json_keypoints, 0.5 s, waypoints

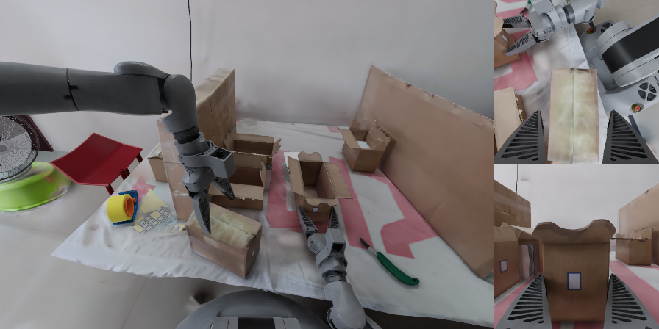R 537 -236 73, 100 -4 0, -4 -100 -1, 113. L 408 101 209, -11 -23 -97, -90 44 0, 119. Base. Camera 45 26 669, 79 0 -62, 1 -100 1
{"right": {"points": [417.3, -230.7, 73.1, 540.1, -169.2, 73.3, 534.3, -302.5, 72.4]}, "left": {"points": [421.7, 129.4, 324.9, 345.7, 131.7, 209.0, 470.3, 70.8, 209.1]}, "base": [0.0, 0.0, 0.000]}

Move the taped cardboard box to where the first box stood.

{"right": {"points": [387.5, -226.9, 81.4, 510.3, -161.9, 82.7, 504.5, -301.8, 80.7]}}
